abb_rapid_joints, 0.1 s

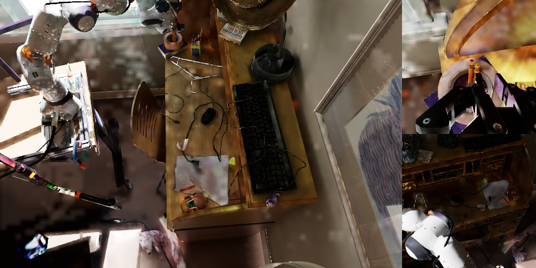R joints 17 41 6 -94 33 153 104, 701 316 127, 19 44 -88, 93 -37 2, 22. Camera 497 -978 1320, 12 43 -90, 96 -28 -1
MoveAbsJ [16.6,40.9,5.9,-94.4,33.5,153.3,104.5], vmax, fine, tool0;
g_MoveTo 21.8;

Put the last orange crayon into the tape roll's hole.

MoveAbsJ [12.3,33.1,4.2,-100.2,31.5,144.2,96.4], vmax, fine, tool0;
